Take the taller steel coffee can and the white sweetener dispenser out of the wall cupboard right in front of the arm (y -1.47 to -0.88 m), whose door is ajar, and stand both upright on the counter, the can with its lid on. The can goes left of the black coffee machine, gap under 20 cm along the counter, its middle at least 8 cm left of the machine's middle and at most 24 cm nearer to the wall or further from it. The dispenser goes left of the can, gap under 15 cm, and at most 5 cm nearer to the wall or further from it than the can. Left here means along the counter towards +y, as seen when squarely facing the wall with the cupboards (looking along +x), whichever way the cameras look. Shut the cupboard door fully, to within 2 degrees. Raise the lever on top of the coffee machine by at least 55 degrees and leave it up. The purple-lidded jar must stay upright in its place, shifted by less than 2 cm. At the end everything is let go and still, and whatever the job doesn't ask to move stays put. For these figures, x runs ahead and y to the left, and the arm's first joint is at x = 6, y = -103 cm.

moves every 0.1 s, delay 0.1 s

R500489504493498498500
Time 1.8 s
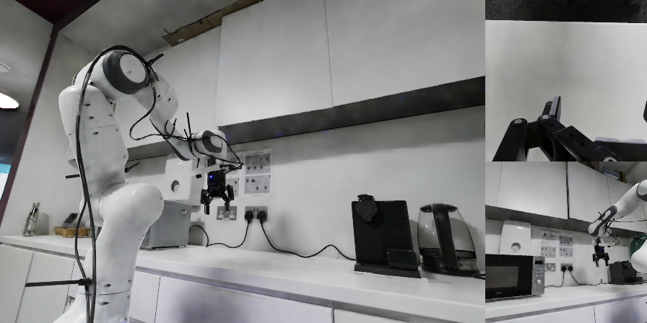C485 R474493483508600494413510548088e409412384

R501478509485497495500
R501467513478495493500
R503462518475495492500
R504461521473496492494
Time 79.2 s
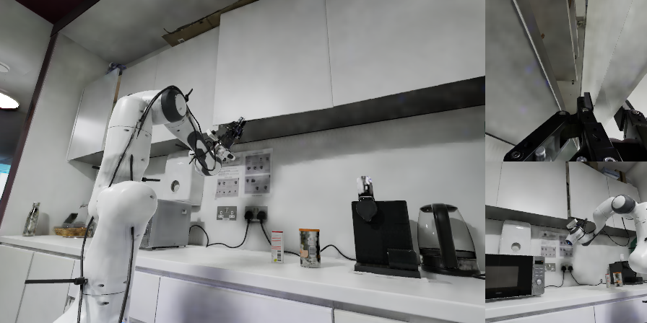C485 R497369521560423480461494408029e424411421

R504498526497500499511
R504499524497500498500
R503499522498500498500
R503499520
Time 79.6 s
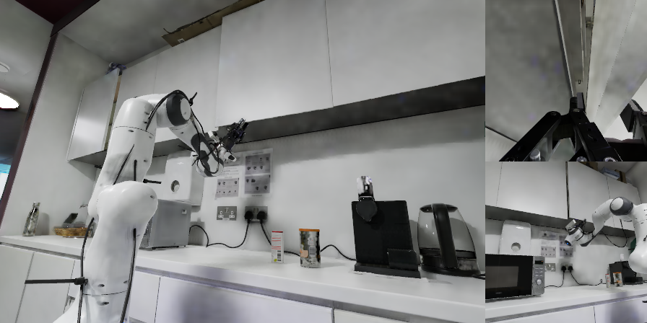C485 R499370526561423481460491409042e427412424

R502499519498500498505
R502499519498500498505
R502499519498500498500
R501498516
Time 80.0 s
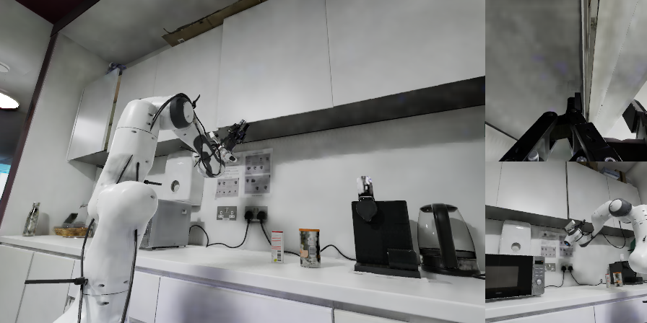C485 R500370529561423482459489409047e429413426

R500498514
R499498512
R498498511
R498498510499499497500
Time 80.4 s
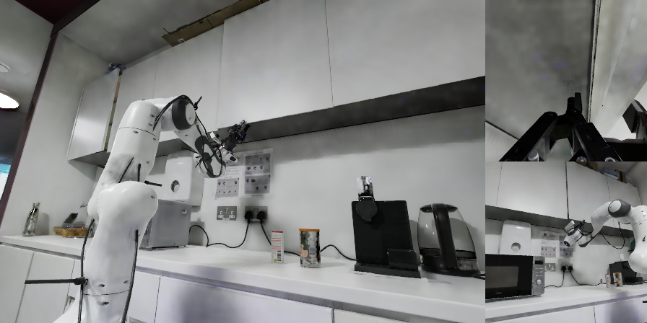C485 R501370530561423482459488410047e430414427

R498498510499499497500
R499499509
R499500506
R500500504
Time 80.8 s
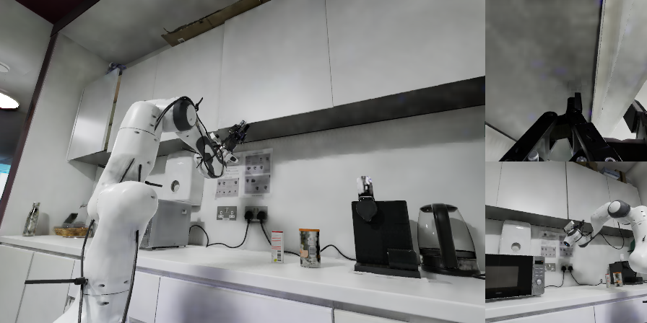C485 R500370532560422483459489409047e430414428

hold
R498515499
R497530497
R496542496
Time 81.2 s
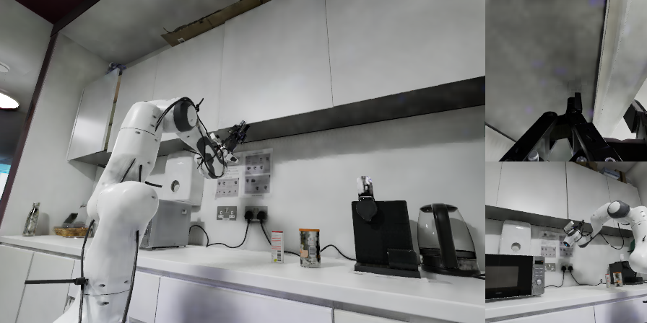C485 R500370533559421483459489410047e431415429

R497541495
R497539491501499500540
R498534486501498500540
R496528480503499500538
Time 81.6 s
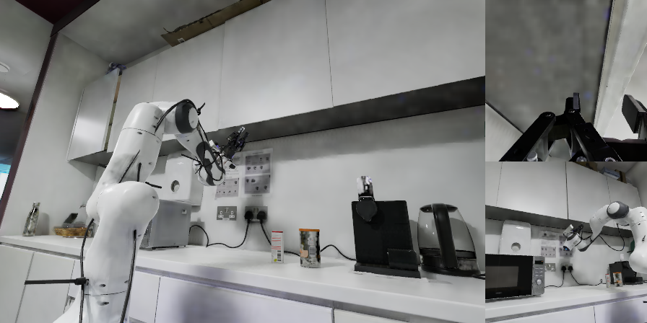C485 R499380535559421485459486410055e432415430

R495522477503500500529
R495518476503500500519
R496516476504500500510
R496514475504500501500
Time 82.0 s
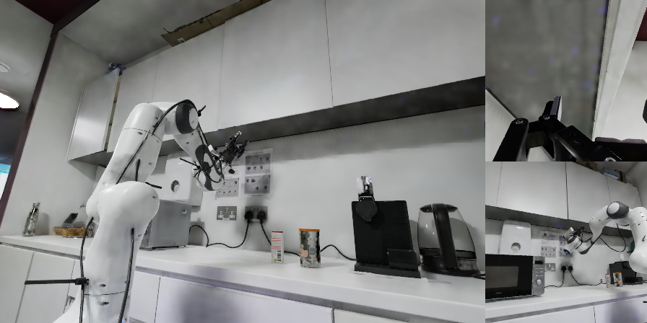C485 R498386534559420486459486410088e432415430

R496513475504500501500
R496513475504500501500
R496512474504500501500
R497509475503501501500
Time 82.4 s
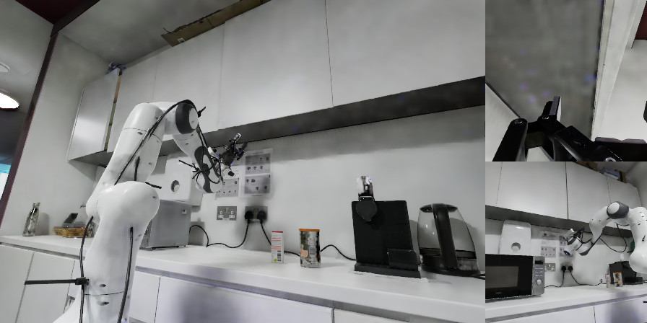C485 R498389533559420486460486410088e432415430

R497506476503501501500
R497504477503500501500
R497503477504500501500
R497502477504500501500
